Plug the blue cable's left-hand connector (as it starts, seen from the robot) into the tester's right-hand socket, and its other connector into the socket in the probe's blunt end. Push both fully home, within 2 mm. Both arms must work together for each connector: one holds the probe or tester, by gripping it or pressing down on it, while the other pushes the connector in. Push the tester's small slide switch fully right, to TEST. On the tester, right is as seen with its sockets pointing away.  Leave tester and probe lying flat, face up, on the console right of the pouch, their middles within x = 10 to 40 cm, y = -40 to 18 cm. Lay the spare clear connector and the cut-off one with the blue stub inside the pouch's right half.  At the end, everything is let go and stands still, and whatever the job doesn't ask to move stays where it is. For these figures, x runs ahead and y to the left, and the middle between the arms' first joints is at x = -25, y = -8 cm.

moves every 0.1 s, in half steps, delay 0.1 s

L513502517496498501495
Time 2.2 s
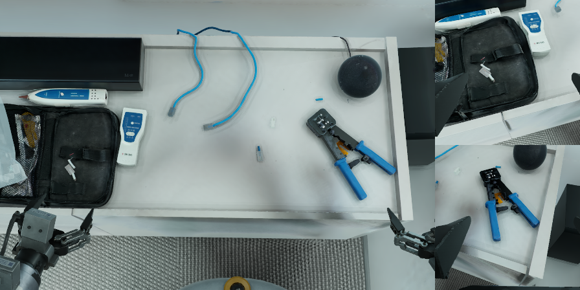C574 R594732291476555580596500528099e594691141 L431738291521559578596503472099e427693145

L526504534489496502495
L545500550487498501485e411522567
L549500557485496501487e328454599
L551506549485498503491
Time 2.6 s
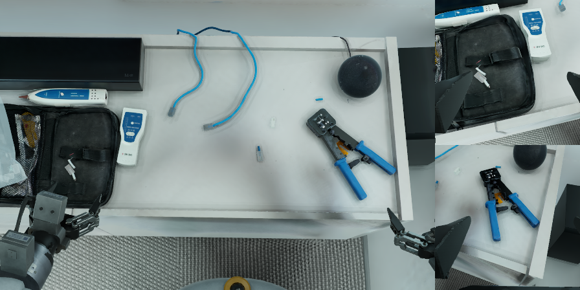C574 R594732291476555580596500528099e594691141 L436739299517565574597501476089e415695155

L555514542483498505487e336426652
L559514541483496503489e377454671
L557508542485496503492
L559508541485494503487
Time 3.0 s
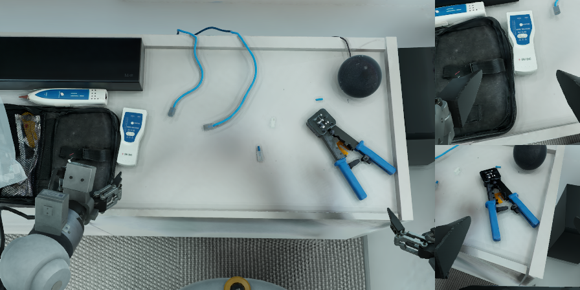C574 R594732291476555580596500528099e594691141 L446742308514574566598500480074e386684184

L563508540485494503489e481528660
L564508536487494503492e500534649
L565508532489492502490
L573510523488492500491
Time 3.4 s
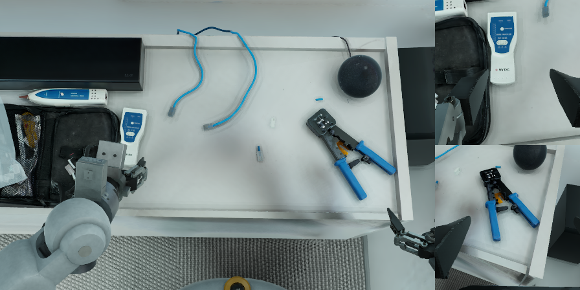C574 R594732291476555580596500528099e594691141 L458744314508581558599500486062e384692214

L574510519488494500493e557564608
L570508516489492502491
L572510509489490502493
L575512503490492500495e514446640
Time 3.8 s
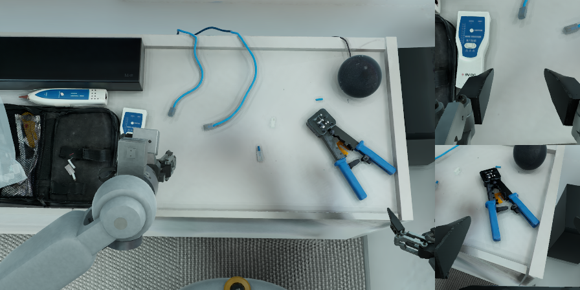C574 R594732291476555580596500528099e594691141 L473746317505586551600499492051e395703235

L569512502491492502493
L561510502493492505494
L563510501493492503500
L563510501493490503487
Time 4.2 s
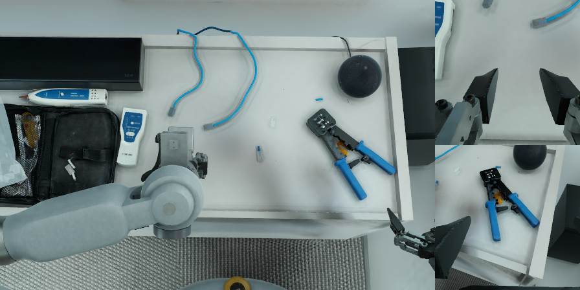C574 R594732291476555580596500528099e594691141 L488749316502589545600498499044e400688263

L566512499491490502487e574420607
L565510503493492503491
L565512503493490503500
L566516497491490502500e585460562
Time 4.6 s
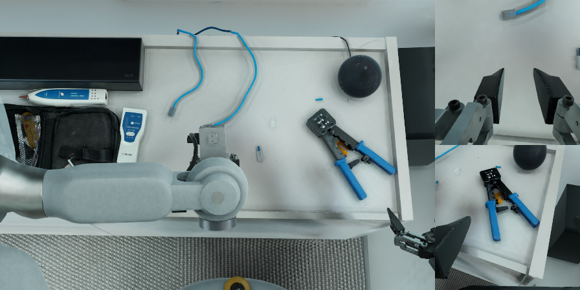C574 R594732291476555580596500528099e594691141 L503751315499592539600499506031e414676283

L565512501493490503500e583464554
L560518508496494501500
L549522512
L537524510498496502500e549482522
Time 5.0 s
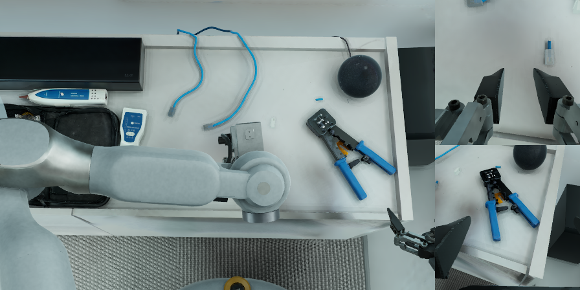C574 R594732291476555580596500528099e594691141 L516754315496594535599500511031e430671293

L532520505e547468522
L524510511
L519512508
L515512505e524472511
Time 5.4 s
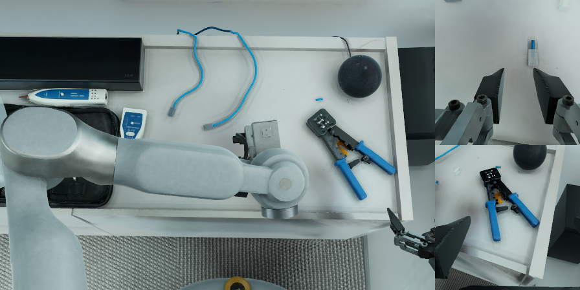C574 R594732291476555580596500528099e594691141 L522758316495594534599500512031e438668296

L511512504e522464513
L508504510
L509506506
L510508502
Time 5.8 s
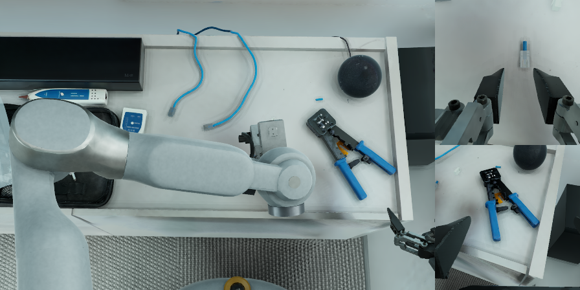C574 R594732291476555580596500528099e594691141 L525759317495594534599501512031e442664298

L510508502e515486505
L508508502e513482505
L503500505
hold
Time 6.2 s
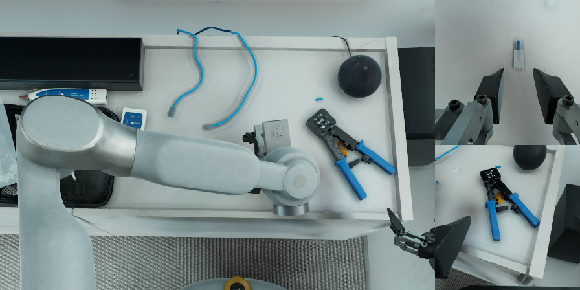C574 R594732291476555580596500528099e594691141 L526761317495594534599500512031e445663299

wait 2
L501516504498498500500
L500532510498496500500
L498542512
L498542512500496500500
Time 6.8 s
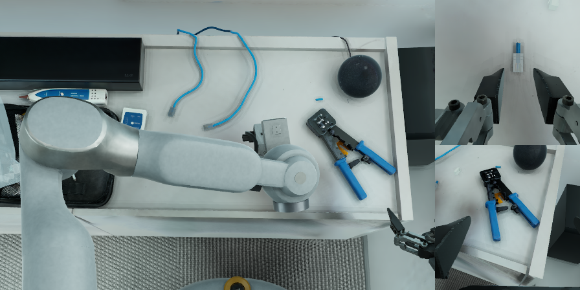C574 R594732291476555580596500528099e594691141 L527764318495594533599500514031e445664299

L498532510
L498526508
L501512506
L500506502
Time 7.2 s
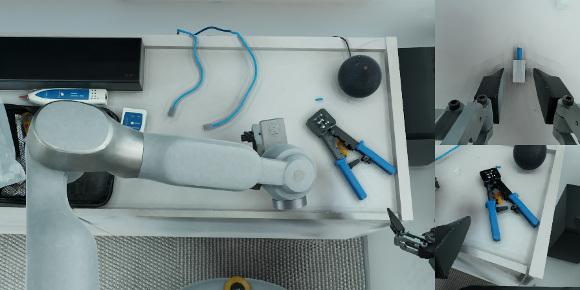C574 R594732291476555580596500528099e594691141 L526770320495594533599500516031e446668298

L500502500500502500469
L500502500500502500469
L500500500500500500480
L500500500500500500491
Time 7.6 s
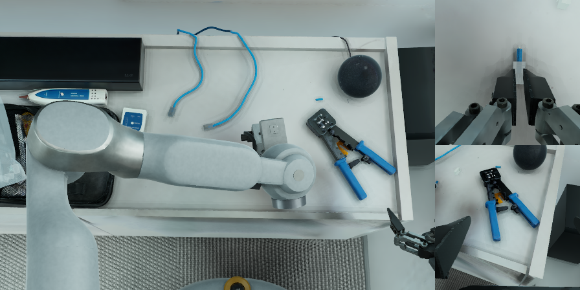C574 R594732291476555580596500528099e594691141 L526770321495594533599500515011e446668298

L500500498500500500491
L500500498500500500491
L500484500
L500468500
L502456502
L502456500
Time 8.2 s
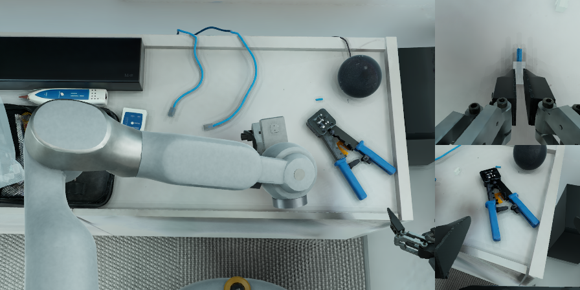C574 R594732291476555580596500528099e594691141 L526767320494594533599500515011e446666298

L502474500
L502488500
hold
hold
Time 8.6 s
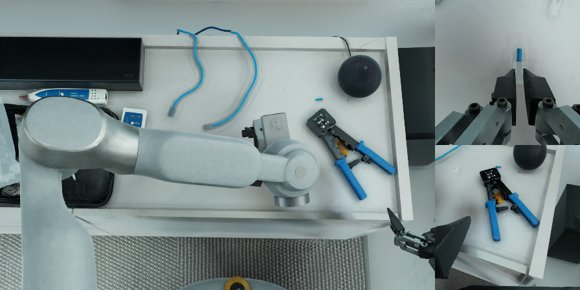C574 R594732291476555580596500528099e594691141 L526763320495594533599500515011e444663299

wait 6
L485484503
L468468506500502500491
L451464510500512500491
L441472508500520500491
L440478506500520500491
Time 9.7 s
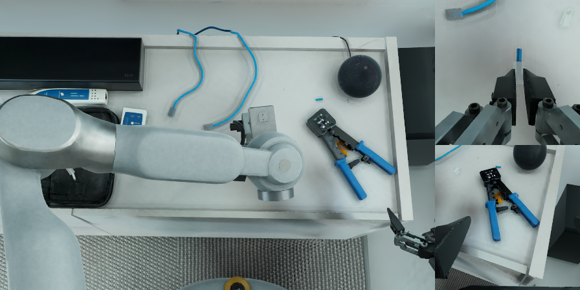C574 R594732291476555580596500528099e594691141 L519757322496594533600500510011e436659297

L436490503498524502491
L433498507498530502491
L442502506500524502491
L444502505498524502491
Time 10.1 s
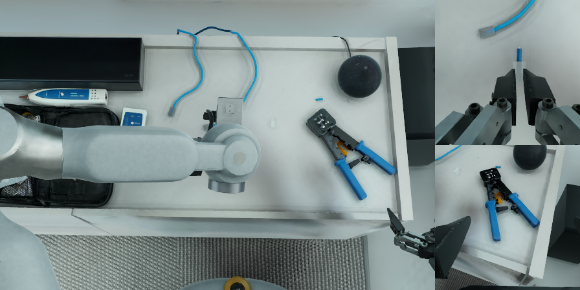C574 R594732291476555580596500528099e594691141 L506755324501594533600501492011e421653291

L440502506498530502491
L441502508500522502491
L444504503498524502491e441498457
L438502506498530502491e435494448
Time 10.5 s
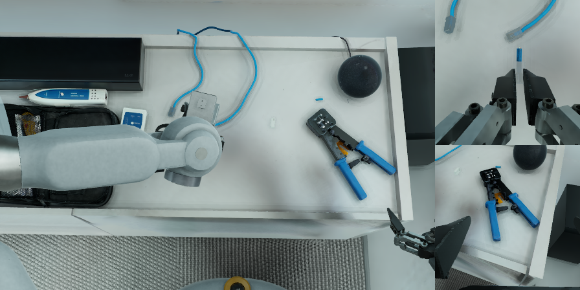C574 R594732291476555580596500528099e594691141 L494755326506595531596502474011e408650284

L443502507498522500491
L446502503498524500491
L436504505498530502491
L440504506497522504491e472464468
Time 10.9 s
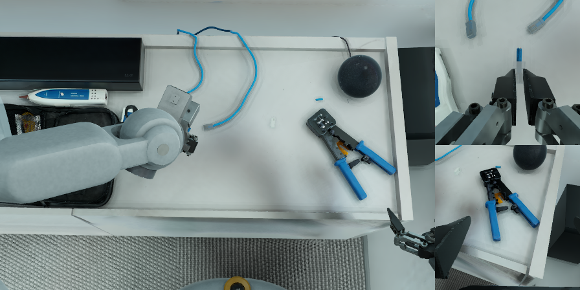C574 R594732291476555580596500528099e594691141 L483754327512595528589502454011e398648275

L441504508498520502491e479460471
L432500513498528502491
L435504509497520504491
L439502510498520502491
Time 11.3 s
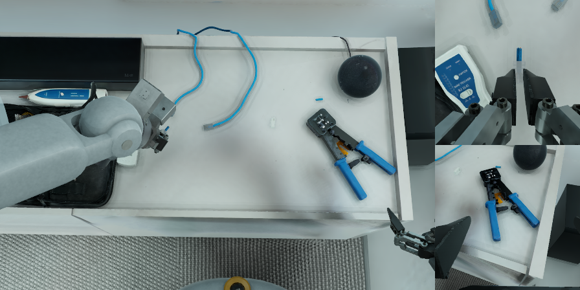C574 R594732291476555580596500528099e594691141 L471755328516596524579502439011e392641267

L433502509498530502491
L432504513499522504491e495460483
L437504509498520502491e500462488
L432502511498528502491
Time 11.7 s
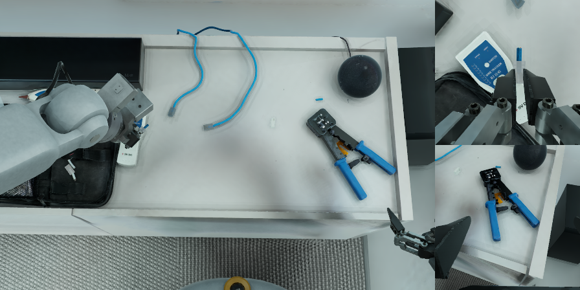C574 R594732291476555580596500528099e594691141 L460755330520596519567501426011e390635263

L434502513499520504491
L436502511500522502491
L432502511498528502491e508468500
L432502513497520504491e513468505
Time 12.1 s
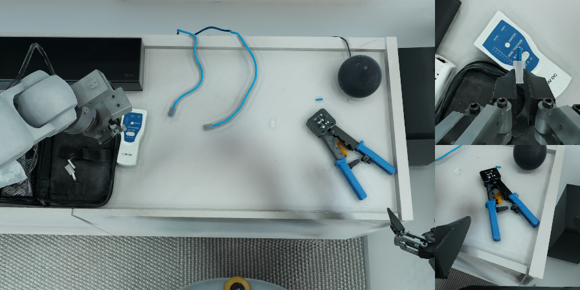C574 R594732291476555580596500528099e594691141 L448755331523596514551501414011e389630261

L434500513499522504491
L431502510498528502491
L434502511498522502491
L438516514499518504491
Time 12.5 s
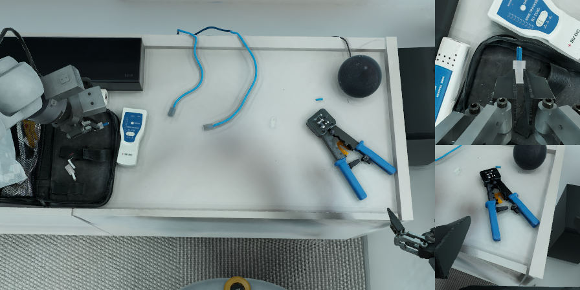C574 R594732291476555580596500528099e594691141 L436755333524597509535500406011e391627261

L439532510500520502491
L451532502498514502491e498522508
L463540501
L483550505
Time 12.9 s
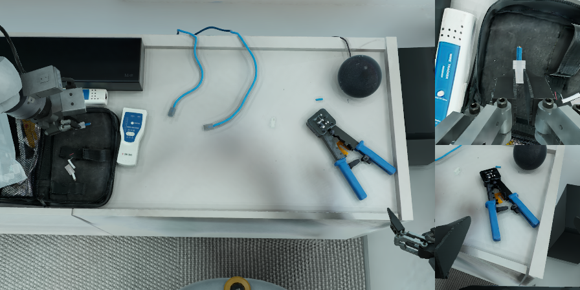C574 R594732291476555580596500528099e594691141 L426760335524597506524500403011e391629263

L485538501
L494526501
L499526504
L498522498
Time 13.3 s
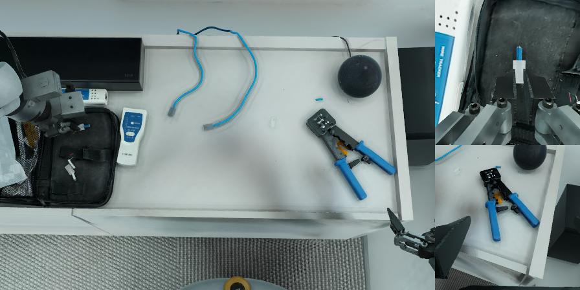C574 R594732291476555580596500528099e594691141 L424767335524597506524500403011e392633265

L498508500
L500502502500500500514
L500502500500502500513e495506497
L500502498500502500511
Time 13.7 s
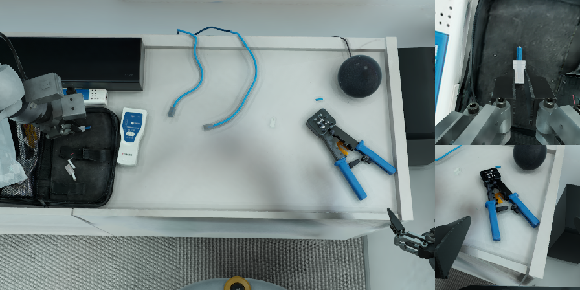C574 R594732291476555580596500528099e594691141 L424768335524597506524500403016e392634266

hold
hold
hold
hold
L500482500500500502505
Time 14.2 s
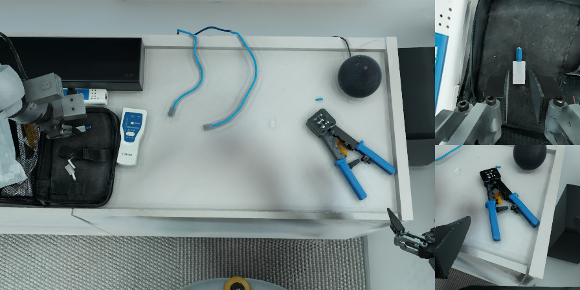C574 R594732291476555580596500528099e594691141 L424768335524597506523500403022e392635265

L500464500500500500505
L502452502
L498456500
L500474500
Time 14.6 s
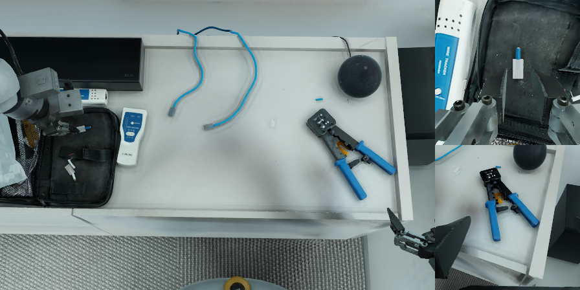C574 R594732291476555580596500528099e594691141 L424762335524597505524500403026e391632263

L500490500
hold
hold
hold
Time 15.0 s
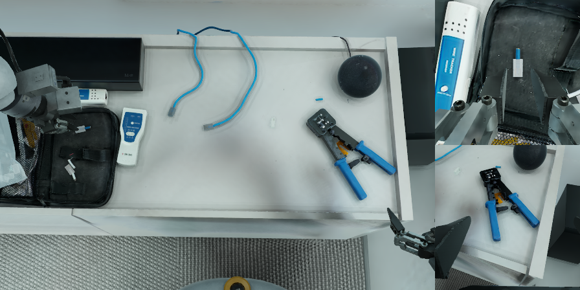C574 R594732291476555580596500528099e594691141 L424759335524597506523500403026e390631262

L516490499500500502514
L535478501500500500514
L562476505502504498510
L574480507502506498500
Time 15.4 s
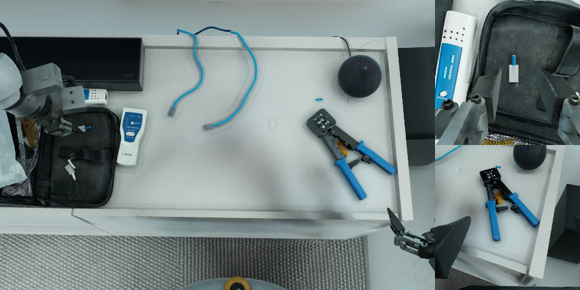C574 R594732291476555580596500528099e594691141 L428757335523597505524500403039e391629262

L577484504500506498500
L573490505501506496500e509510516
L574496505501508496500e509516518
L577500504501508496500
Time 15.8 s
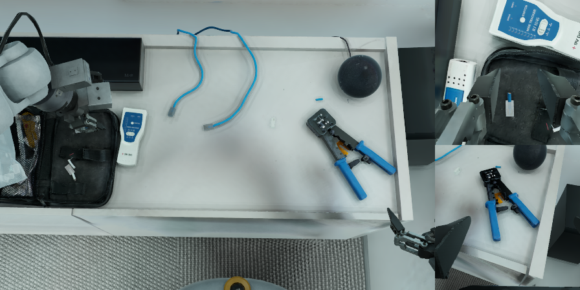C574 R594732291476555580596500528099e594691141 L442755336525597505520500402040e394629266

L579498504500508498500
L579498504501508496500
L577498504501508496500
L575498503500508498500
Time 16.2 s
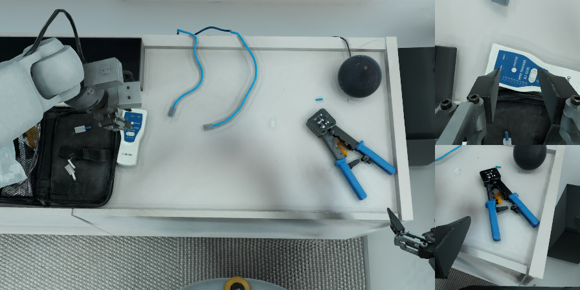C574 R594732291476555580596500528099e594691141 L457755336527596504514500401040e398630271

L579498504500508498500e521518527
L577498504501508496500e521522527
L577500502499508496500
L577498504501508496500
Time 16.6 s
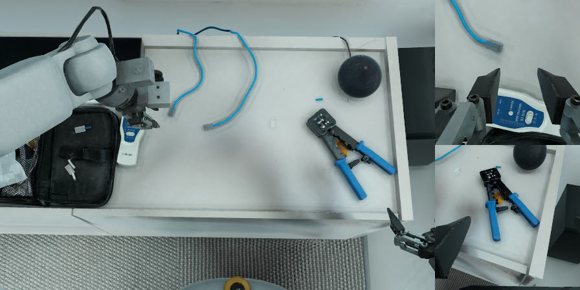C574 R594732291476555580596500528099e594691141 L472754337528596502509499400040e403632277

L576496508503508496500
L574498507500506498500
L576498506500506498500
L574498507501508496500
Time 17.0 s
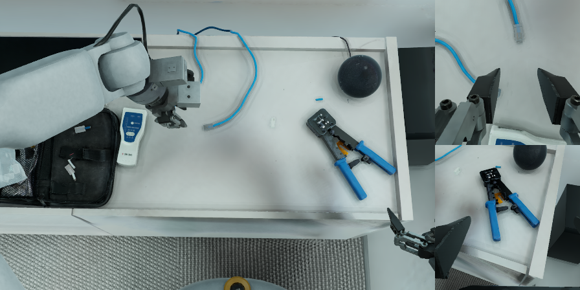C574 R594732291476555580596500528099e594691141 L487754337530595500504499400040e411633284

L574498507501508496500
L576498508501506496500
L576496508501506496500
L574498507501506496500
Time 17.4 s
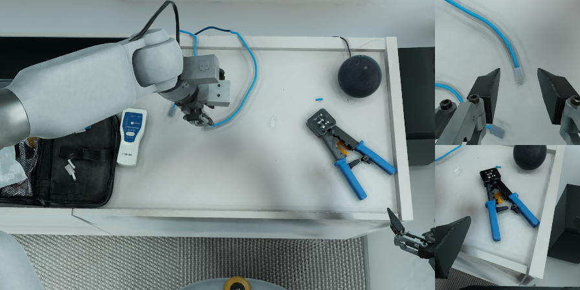C574 R594732291476555580596500528099e594691141 L501754338532595499498500400040e420635289

L574500507500506498500
L574500507500506498500
L568508506
L558516506500502498500
